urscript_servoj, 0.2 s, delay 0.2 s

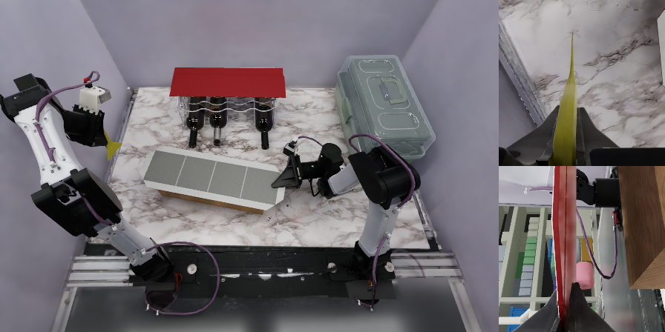R joints 18 113 34 77 -77 84, 239 -44 116, -9 100 -2, 5 -1 -100, 3. L joints 34 102 109 -77 29 53, 337 472 228, 49 -22 -84, -41 -91 0, 7. Camera -110 43 852, 49 -1 -87, -1 -100 0
servoj([0.3160, 1.9807, 0.5965, 1.3366, -1.3383, 1.4651]) # right
rq_move(246) # right
servoj([0.5933, 1.7877, 1.9023, -1.3506, 0.5019, 0.9300]) # left
rq_move(234) # left

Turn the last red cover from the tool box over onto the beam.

servoj([0.3214, 1.9888, 0.5726, 1.2762, -1.3440, 1.4389]) # right
rq_move(255) # right
rq_move(255) # left
